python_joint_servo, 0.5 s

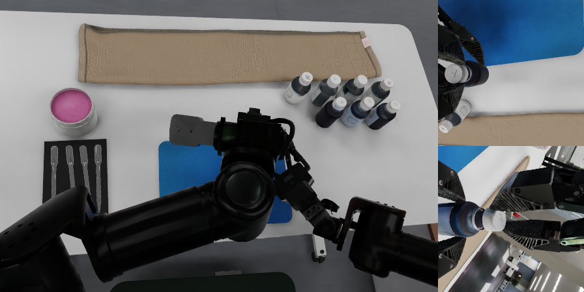R joints -26 -35 76 -80 -13 -12 -35, 482 -40 88, 88 45 -16, 47 -74 47, 48. L joints -41 25 -71 -114 139 -63 61, 454 -17 145, 41 -29 -87, 88 -11 45, 27. Camera 147 209 855, 36 -20 -91, -8 -98 18
right.servo_j([-0.446, -0.602, 1.331, -1.396, -0.227, -0.214, -0.616])
right.gripper.move(0.048)
left.servo_j([-0.708, 0.436, -1.240, -1.989, 2.421, -1.099, 1.057])
left.gripper.move(0.027)

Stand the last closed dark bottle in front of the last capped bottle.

right.gripper.move(0.030)
left.servo_j([-0.942, 0.585, -1.466, -1.918, 2.347, -0.464, 1.049])
left.gripper.move(0.016)
